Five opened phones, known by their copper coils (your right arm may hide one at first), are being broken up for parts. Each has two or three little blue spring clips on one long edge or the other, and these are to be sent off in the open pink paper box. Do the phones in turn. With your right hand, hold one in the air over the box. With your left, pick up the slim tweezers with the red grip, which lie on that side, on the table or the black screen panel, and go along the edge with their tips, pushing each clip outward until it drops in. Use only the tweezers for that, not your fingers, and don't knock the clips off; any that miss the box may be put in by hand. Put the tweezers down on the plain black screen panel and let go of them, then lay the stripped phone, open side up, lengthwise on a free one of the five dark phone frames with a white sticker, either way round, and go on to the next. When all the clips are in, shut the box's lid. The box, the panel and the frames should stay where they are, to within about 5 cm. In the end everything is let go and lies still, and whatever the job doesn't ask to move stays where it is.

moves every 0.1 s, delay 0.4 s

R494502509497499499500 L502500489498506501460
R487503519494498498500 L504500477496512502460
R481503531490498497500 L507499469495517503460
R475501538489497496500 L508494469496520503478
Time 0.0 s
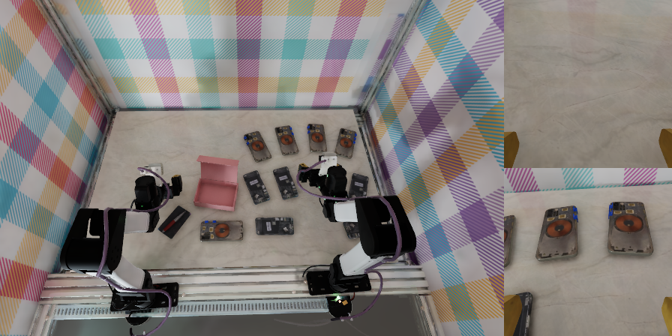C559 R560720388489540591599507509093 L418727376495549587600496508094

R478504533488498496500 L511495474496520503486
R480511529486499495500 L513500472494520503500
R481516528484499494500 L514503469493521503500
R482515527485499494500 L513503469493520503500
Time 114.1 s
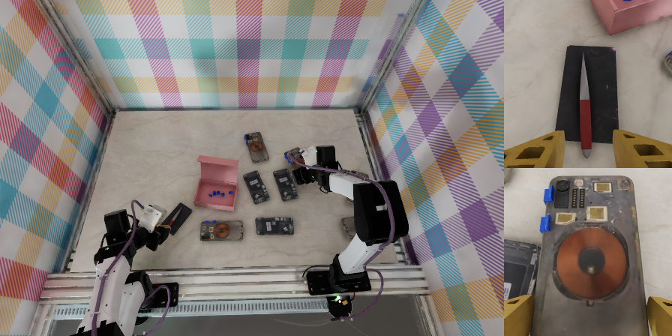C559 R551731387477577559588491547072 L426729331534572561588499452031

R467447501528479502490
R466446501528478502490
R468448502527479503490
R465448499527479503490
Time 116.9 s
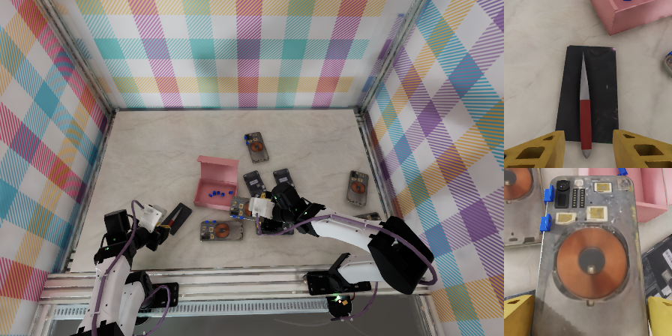C559 R507726343444575535516468593072 L426729331534572561588499452031

R457447537519497516490
R459447537519497516490
R466446532519498517490
R459449539518498516490 L502506504
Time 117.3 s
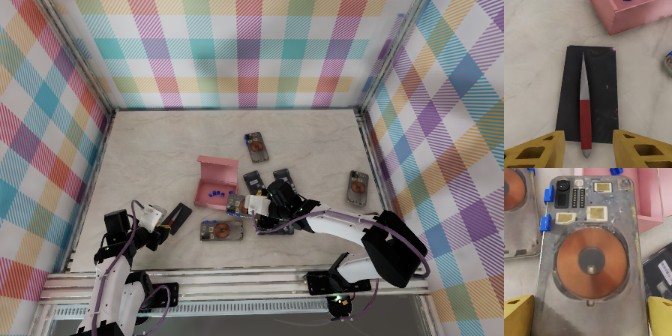C559 R504726345444575535514467593072 L426729331534572561588499452031

R460449539518498516490 L502506504
R461449538518498516490 L501505504
R460449539518498517490 L502511504499498500500
R462449537518498517490 L502510503
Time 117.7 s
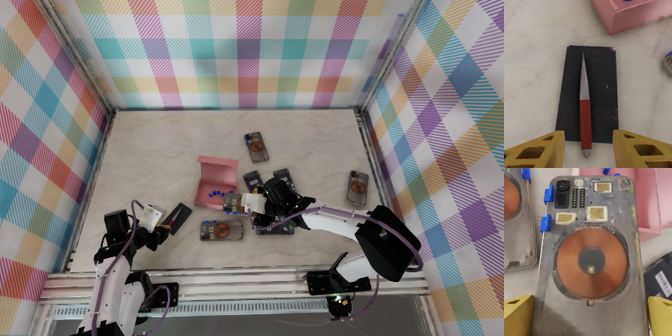C559 R501726347444575535513467593072 L426729331534571561588499452031

R463449536518498517490 L502510501
R462448538518498517490 L501511502
R463449537518498517490 L502510501
R464449536517498517490 L502510500
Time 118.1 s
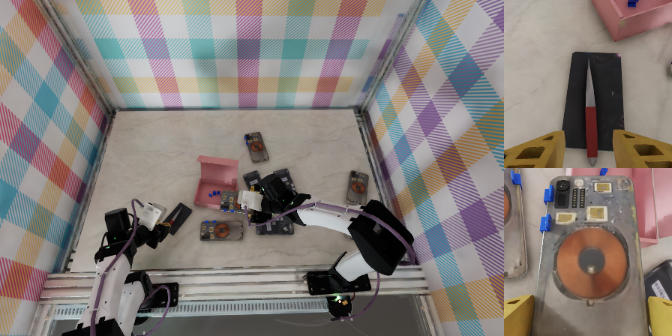C559 R498727350444575534512466593072 L426729333533571562588500453031

R467453536517498517490 L502514501
R468456538517499516490 L502518502
R467457539517498516490 L503520502
R468458538516498516490 L502518502500498500500
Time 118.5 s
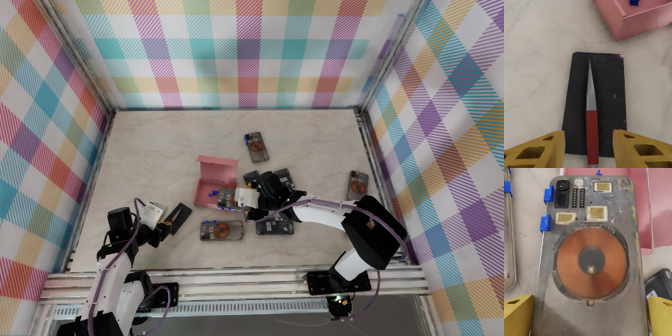C559 R496726352443575535512466593072 L426731334533571562589500454031

R471459536516499516490 L501513503
R474459535516499515490 L501510503
R475460535516499515490 L501511502
R476461535516500514490 L501513500
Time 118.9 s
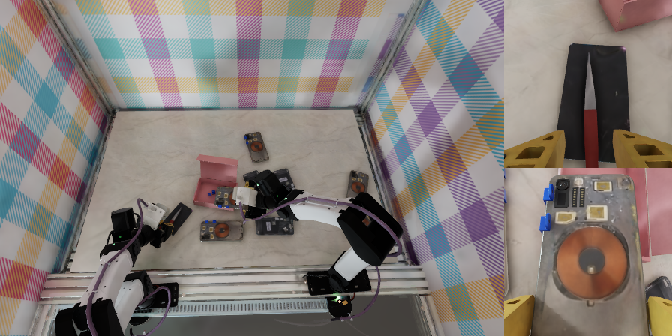C559 R494727354442574535511465593072 L427736334533573560589497454031

R476461535515500514490 L501512499
R477461534515500514490 L501509499
R477460534515500513490 L501505499
R478460534516501513490 L501505498
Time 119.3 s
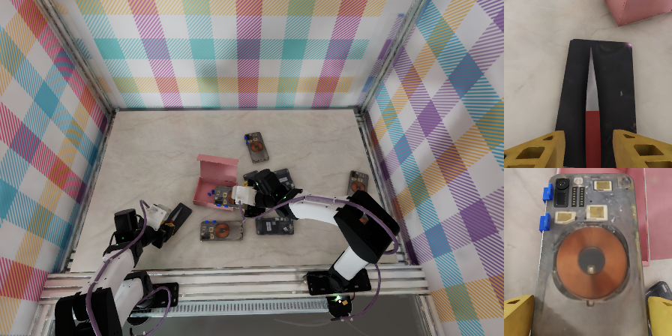C559 R493727355441573534511465593072 L427738335533572562589499455031

R478460533516501513490 L502506497
R478460533516501513490 L502506496
R479460532515501513490 L501505496
R481461527514501512490 L500503498
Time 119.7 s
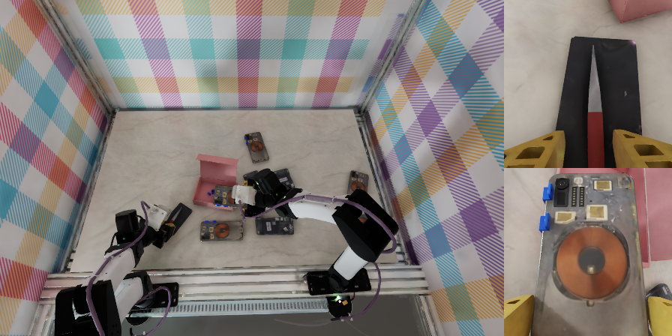C559 R493728355440573534510465593072 L426739336532571563589499455031

R484467520513500511490
R487476512510499509490
R491483507507499507490
R493487504505500505490
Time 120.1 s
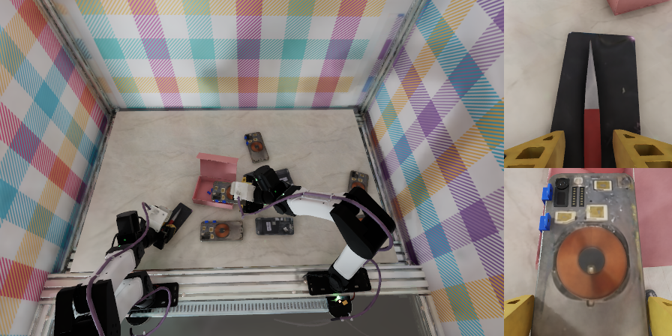C559 R491724360438569538513461591072 L427740335532571562589499455031

R496491502503500504490
R497494501
R499497499
R500499498
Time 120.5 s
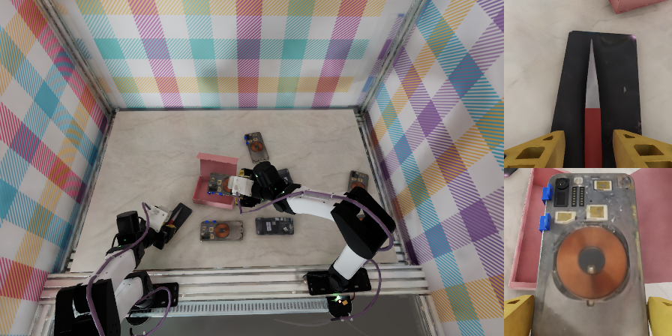C559 R488720363434563542514456589072 L427740335532572562589499455031

R501500498
R501501498
R501501498
R501501498
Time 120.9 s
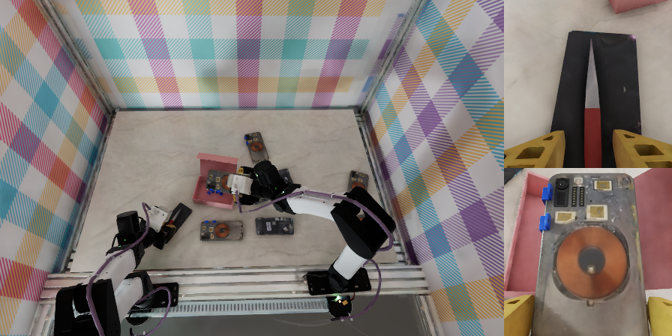C559 R487718364433560544516454587072 L427740335532572562589499455031

R501501498
R501501498
R501501498
R501501498
R501501498
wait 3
R500498500
L500500500499501500469
